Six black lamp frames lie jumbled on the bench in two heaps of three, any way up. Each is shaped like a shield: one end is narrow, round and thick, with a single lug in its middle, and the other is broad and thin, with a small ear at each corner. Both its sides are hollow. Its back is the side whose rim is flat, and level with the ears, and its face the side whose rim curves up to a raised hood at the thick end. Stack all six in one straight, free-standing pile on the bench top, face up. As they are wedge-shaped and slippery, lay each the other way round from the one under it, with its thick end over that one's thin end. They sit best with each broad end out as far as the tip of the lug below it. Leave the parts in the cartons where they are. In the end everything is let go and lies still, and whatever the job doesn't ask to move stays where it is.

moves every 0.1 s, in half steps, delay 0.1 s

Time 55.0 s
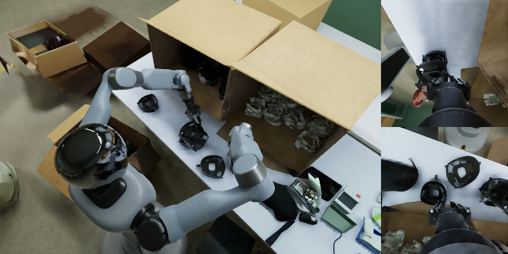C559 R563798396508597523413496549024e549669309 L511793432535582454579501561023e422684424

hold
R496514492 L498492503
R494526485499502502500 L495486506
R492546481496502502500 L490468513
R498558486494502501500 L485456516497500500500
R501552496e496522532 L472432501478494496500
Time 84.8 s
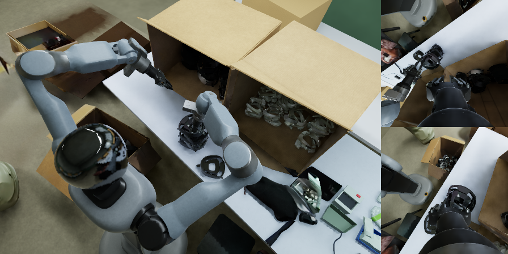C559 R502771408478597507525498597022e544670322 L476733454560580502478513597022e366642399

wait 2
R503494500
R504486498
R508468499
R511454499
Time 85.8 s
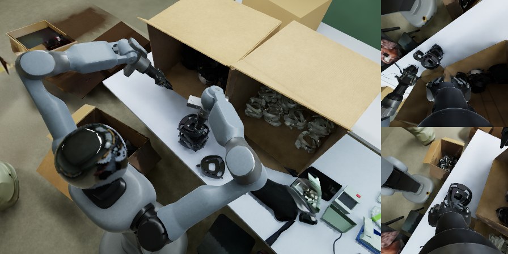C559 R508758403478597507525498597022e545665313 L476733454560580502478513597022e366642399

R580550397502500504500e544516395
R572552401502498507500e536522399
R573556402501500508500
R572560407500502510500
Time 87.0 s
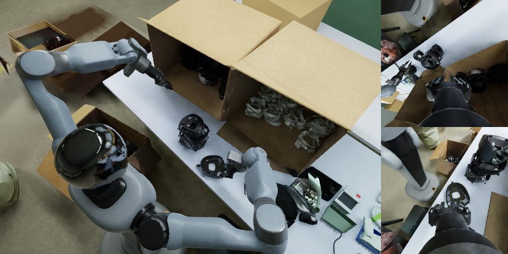C559 R539799362461592511526500597022e560686275 L476733454560580502478513597022e366642399

R496510505
R497504500e502510497
Re502508494
hold
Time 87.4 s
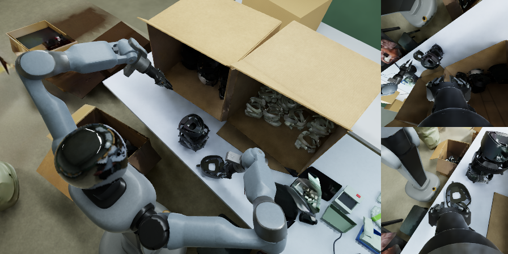C559 R539801362461592511526500597022e561687277 L476733454560580502478513597022e366642399

hold
hold
R486506505
R472512506
R461526508
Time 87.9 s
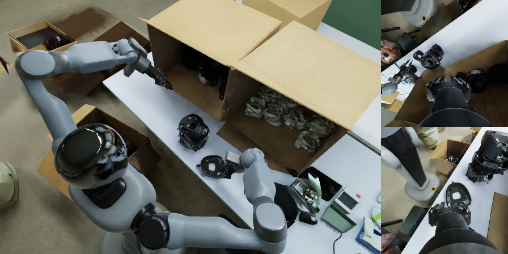C559 R537802363461592511526500596022e561688277 L476733454560580502478513597022e366642399

R460538509
R471538505
R480532502
R490524503
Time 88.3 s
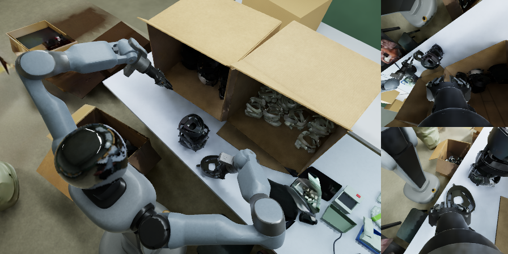C559 R531808364461591511526499597022e561690281 L476733454560580502478513597022e366642399

R492520501
R497510500500500500478
R500504500500500500478
R502502501500500500487
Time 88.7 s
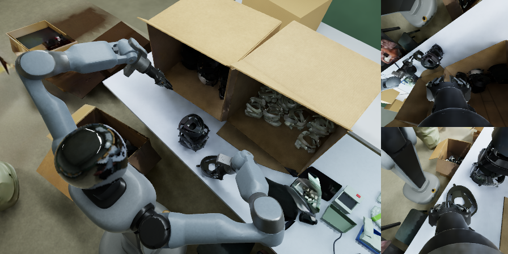C559 R529811364461591511526500597010e561692282 L476733454560580502478513597022e366642399

R502502501500500500491
R502502501500500500491
R502502501498500499491
R500494500
R500486500
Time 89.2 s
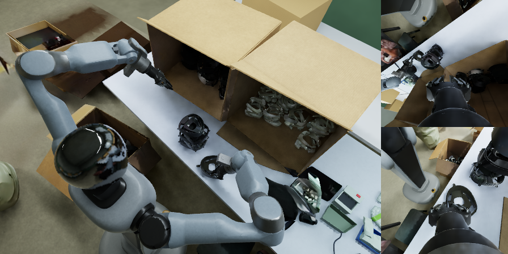C559 R530811365461591511526500597010e561691282 L476733454560580502478513597022e366642399

R501466498
R499450502
R498428506506504502491
R495412509506508505491
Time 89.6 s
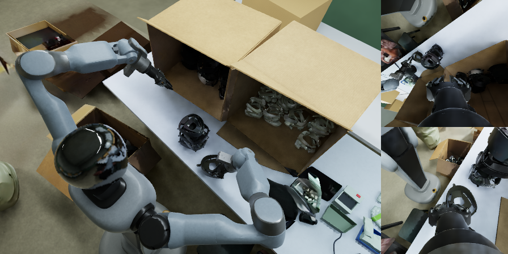C559 R530803364461591511527500596010e561688278 L476733454560580502478513597022e366642399

R492384514509514507491
R487364523511518509491e490482431
R479360534508520509491
R469368544507520508491
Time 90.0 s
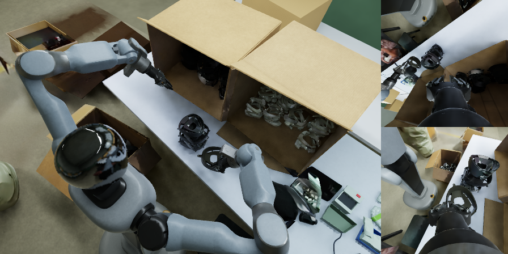C559 R528782367458589519538498593010e559684269 L476733454560580502478513597022e366642399

R453382560506522505491
R445394571503524502491
R432412584497524500491
R428422593497526498491
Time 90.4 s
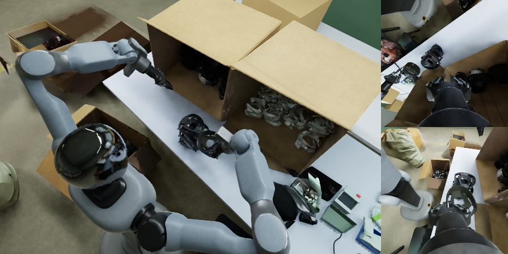C559 R518760380459587528555499584010e557677271 L476733454560580502478513597022e366642399

R425434596495526494491
R427438598493526492491e451402606
R427470598493524492491e419374617
R442498594493524487491
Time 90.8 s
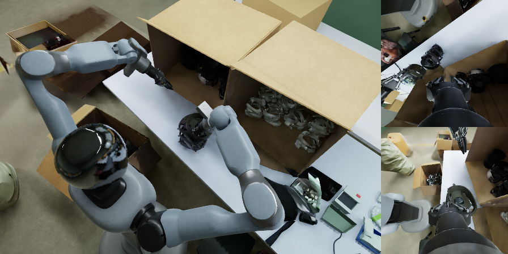C559 R502747399466589531570502571010e552665290 L476733454560580502478513597022e366642399

R470540555493518489491
R492560524498512493491
R502554501497506498491e475482526
R491532495e464464520
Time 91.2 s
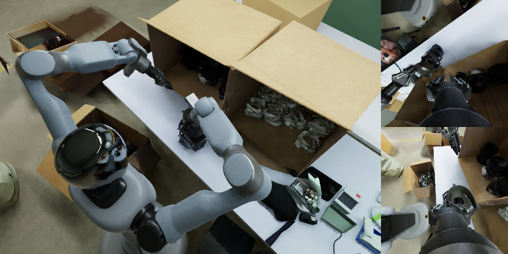C559 R496755410475592532578500562010e542654305 L476733454560580502478513597022e366642399

R502504501
hold
R499496502
R498496503
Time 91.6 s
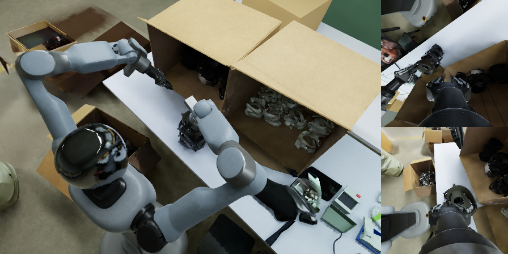C559 R496758409476592531578500563010e537650308 L476733454560580502478513597022e366642399

R498496503
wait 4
R500502500
R500506503503502500491
R502510504e473476509
R500512500e462466513
R506510499
R503510500
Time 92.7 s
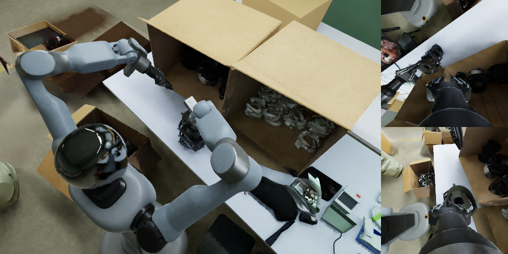C559 R496759410476591532578499562010e533647310 L476733454560580502478513597022e366642399

R503508500e478484508
R502510501e474480510
R506508499
R503510500
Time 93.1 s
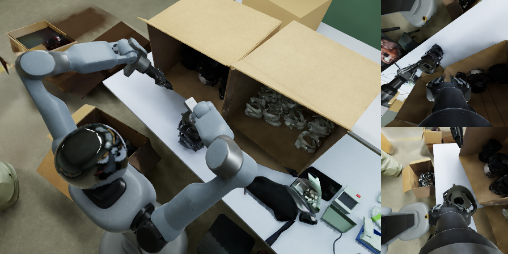C559 R496761411476592532578499562010e530644311 L476733454560580502478513597022e366642399

R501510498
R500512497
R500510497e489494507
R500510497e488492506
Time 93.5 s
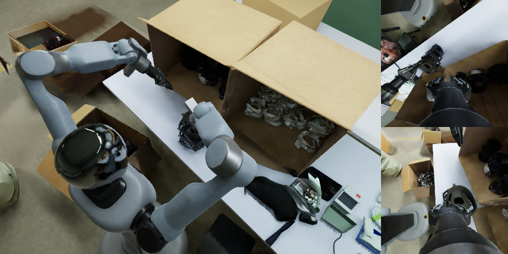C559 R496762411476591533579499562010e530644312 L476733454560580502478513597022e366642399

R500506497
R500504497
R500504497
R500504497
R500504497
hold
R500502497501500498514
R500502497501500498514
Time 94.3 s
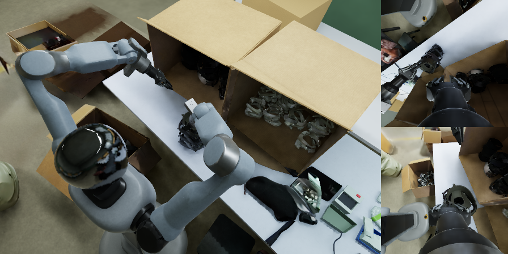C559 R496763411476591533578498562011e528644313 L476733454560580502478513597022e366642399

R500502497500500500512
hold
R503498502
hold
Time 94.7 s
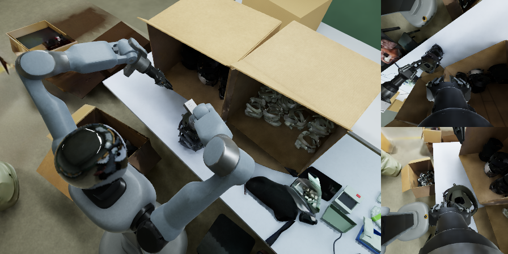C559 R496763410476592533578498562023e528643313 L476733454560580502478513597022e366642399

hold
R501492498
R502486497
R507474491
R511464486
R520452478
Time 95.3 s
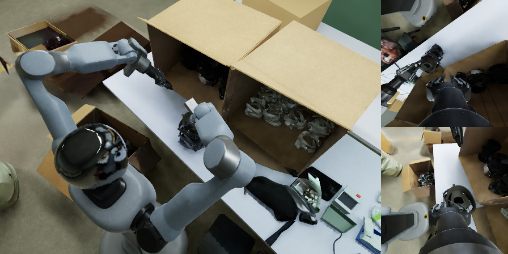C559 R497759409476591533578498562023e528641308 L476733454560580502478513597022e366642399

R526448472
R550450455e489468436
R569452437e490470421
R568464441
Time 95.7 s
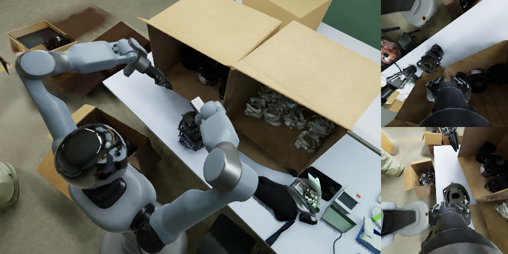C559 R505750402476591533578498562023e528638299 L476733454560580502478513597022e366642399

R554474453
R530488470
R517492485e486488489
R503496492e483488499
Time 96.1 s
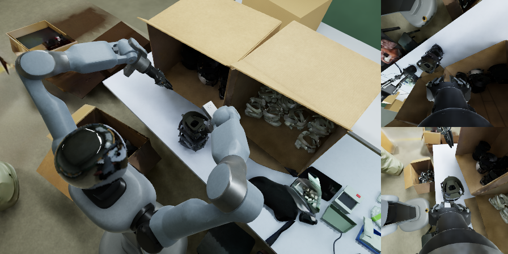C559 R515745394476591533579498562023e528635289 L476733454560580502478513597022e366642399

R502498497
hold
hold
hold
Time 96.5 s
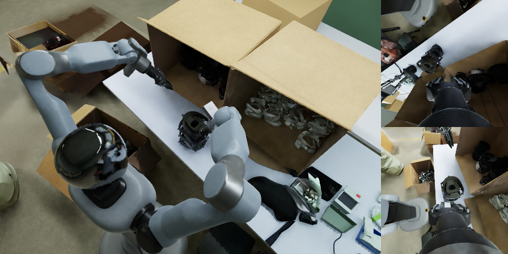C559 R515745393476591533579498562023e526634289 L476733454560580502478513597022e366642399

hold
hold
hold
hold
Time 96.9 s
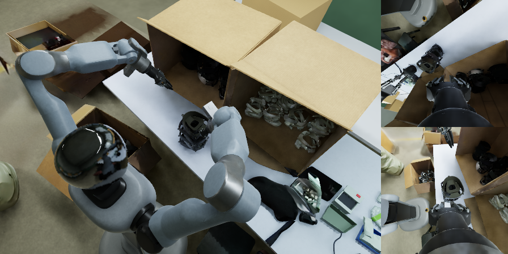C559 R515745393476591533579498562023e526634289 L476733454560580502478513597022e366642399

hold
hold
hold
hold
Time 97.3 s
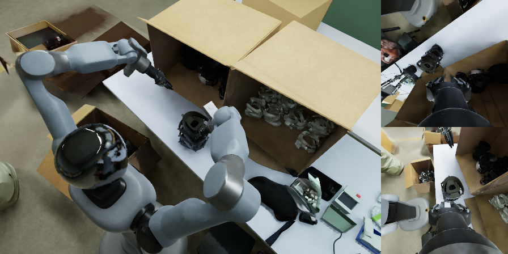C559 R515745393476591533578498562023e526634289 L476733454560580502478513597022e366642399

hold
hold
hold
hold
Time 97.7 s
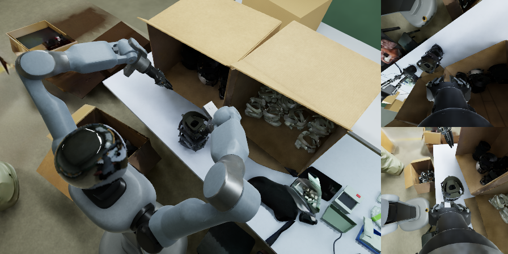C559 R515745393476591533578498562023e526634289 L476733454560580502478513597022e366642399

done
